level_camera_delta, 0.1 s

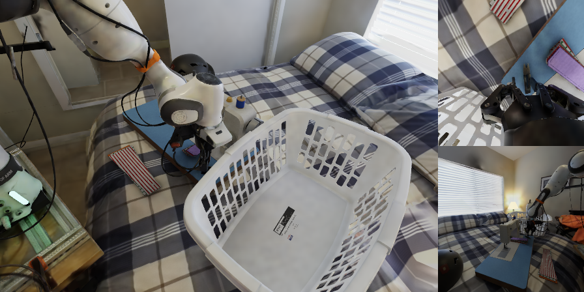R -37 636 543, -5 100 -3, 11 3 99, 42. Camera 732, 1 70 71, 100 -2 0

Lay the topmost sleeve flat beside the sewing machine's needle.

R449492488503518499505
